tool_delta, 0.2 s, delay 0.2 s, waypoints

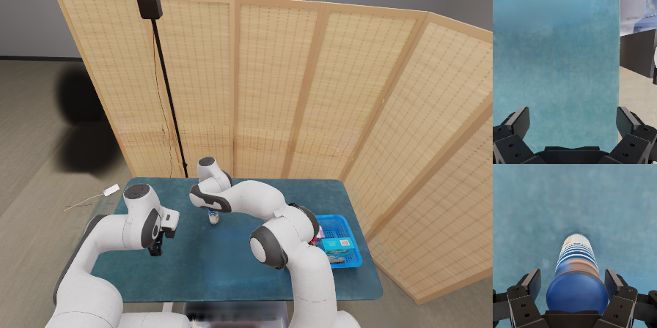R -146 1006 657, -1 100 -2, 99 1 15, 64. L -293 857 391, 0 100 0, -4 0 -100, 85. Camera 1155, 3 72 69, 100 -3 0

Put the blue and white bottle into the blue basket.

R498505499498501500459 L499501500
